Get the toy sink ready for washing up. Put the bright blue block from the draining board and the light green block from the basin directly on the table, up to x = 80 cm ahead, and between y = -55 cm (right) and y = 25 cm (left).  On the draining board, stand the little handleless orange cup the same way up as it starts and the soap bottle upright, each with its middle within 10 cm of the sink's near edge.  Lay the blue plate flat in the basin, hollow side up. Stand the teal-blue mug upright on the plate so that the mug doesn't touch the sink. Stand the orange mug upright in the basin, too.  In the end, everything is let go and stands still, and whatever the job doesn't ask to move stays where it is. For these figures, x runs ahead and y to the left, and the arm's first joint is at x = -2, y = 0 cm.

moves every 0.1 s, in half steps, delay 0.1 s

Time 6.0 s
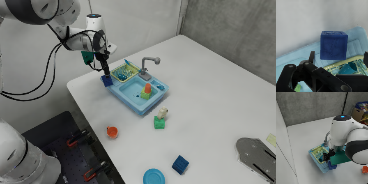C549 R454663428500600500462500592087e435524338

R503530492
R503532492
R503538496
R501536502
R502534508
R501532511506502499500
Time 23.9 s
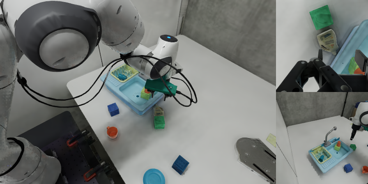C549 R531663381499600500405499531062e464527315

R506506499
R508506498
R509504500
R507504501
R506506503
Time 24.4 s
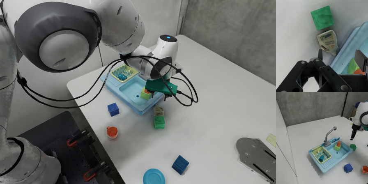C549 R531663380499600499404500529062e464527314

R503506505
R501506506
R501506506
R503504505
R504502503
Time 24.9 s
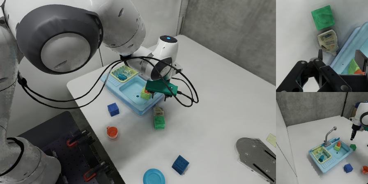C549 R531664380500600500404500528062e464528314

hold
hold
hold
hold
R504514500507490501500
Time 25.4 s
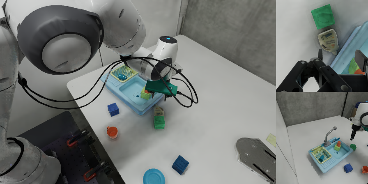C549 R531664381500600500404500529062e465528313

R509530500515482503500
R511550499522472504507
R510564497528466506507
R508570498532464506509
R507570501536462504500
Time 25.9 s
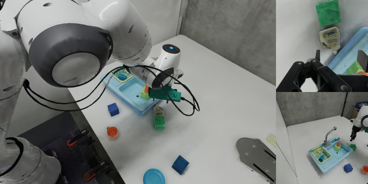C549 R534670380499600510401497517069e470532309

R507566505535462502507
R505560506534466500500
R503546510528472501500
R502538512525476500500
R503532514520478499500
